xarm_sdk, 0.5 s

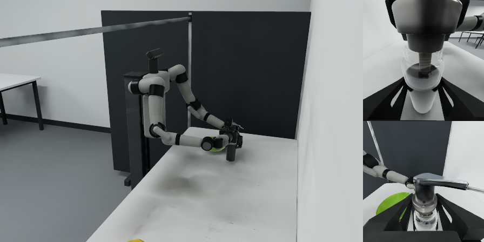R 547 -35 189, 4 100 1, 100 -4 0, 52. L 551 -36 92, -1 -99 -11, -100 1 0, 58. Base. Camera 890 -1789 898, -33 88 -34, 94 35 0
right.set_servo_cartesian([547.3, -34.8, 189.1, -3.1, -89.5, -89.1])
right.set_gripper_position(495)
left.set_servo_cartesian([550.6, -36.5, 92.3, -179.6, -83.9, -90.9])
left.set_gripper_position(552)
base.move(0.0, 0.0, 0.0)

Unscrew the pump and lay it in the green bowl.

right.set_servo_cartesian([546.6, -34.4, 285.9, -14.0, -89.2, -77.9])
right.set_gripper_position(108)
left.set_servo_cartesian([549.0, -40.4, 93.4, -179.9, -84.2, -90.9])
left.set_gripper_position(163)
